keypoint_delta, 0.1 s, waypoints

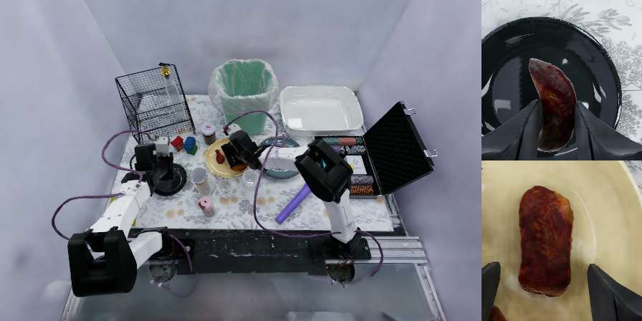R -36 821 501, -40 67 63, 84 -1 54, 62. L -296 764 400, -1 73 68, 100 2 -1, 22. Camera 848, -2 87 50, 100 2 0

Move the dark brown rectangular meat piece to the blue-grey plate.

R495503506497497503507499505 L500502499495498502505498502
